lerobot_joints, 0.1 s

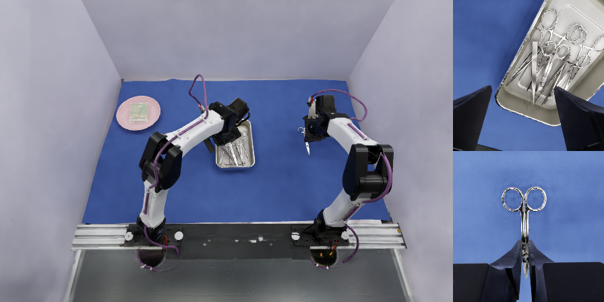R joints 0 98 68 -31 0 -1, 382 -302 68, 46 1 -89, 2 -100 0, 10. L joints -41 115 99 -64 -21 -71, 336 60 98, 35 17 -92, 53 -85 4, 86. Camera -176 54 952, 49 -2 -87, 0 -100 2
{"right_j1.pos": 0.1, "right_j2.pos": 98.2, "right_j3.pos": 67.5, "right_j4.pos": -31.3, "right_j5.pos": -0.3, "right_j6.pos": -1.1, "right_grip.pos": 11, "left_j1.pos": -40.6, "left_j2.pos": 115.1, "left_j3.pos": 99.1, "left_j4.pos": -64.0, "left_j5.pos": -20.9, "left_j6.pos": -71.3, "left_grip.pos": 100}

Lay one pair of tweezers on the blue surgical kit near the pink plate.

{"right_j1.pos": -0.1, "right_j2.pos": 98.5, "right_j3.pos": 67.9, "right_j4.pos": -31.0, "right_j5.pos": -0.1, "right_j6.pos": -0.9, "right_grip.pos": 0, "left_j1.pos": -42.4, "left_j2.pos": 118.7, "left_j3.pos": 102.0, "left_j4.pos": -67.4, "left_j5.pos": -22.5, "left_j6.pos": -73.4, "left_grip.pos": 100}
